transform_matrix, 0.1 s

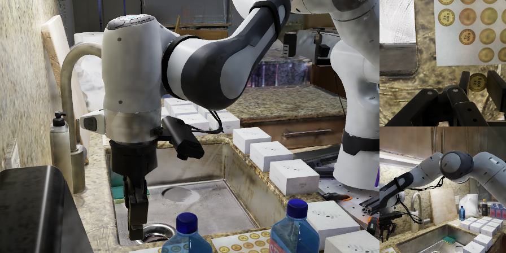R 713 187 75, 2 0 -100, 18 98 1, 18. Camera 875 772 459, -39 -87 -32, -91 41 0
matrix: -0.984 0.179 0.023 0.713 0.179 0.984 0.005 0.187 -0.022 0.009 -1.000 0.075; gripper: 0.018

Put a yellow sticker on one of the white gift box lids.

matrix: -0.984 0.179 0.003 0.702 0.179 0.984 0.002 0.184 -0.003 0.002 -1.000 0.083; gripper: 0.009
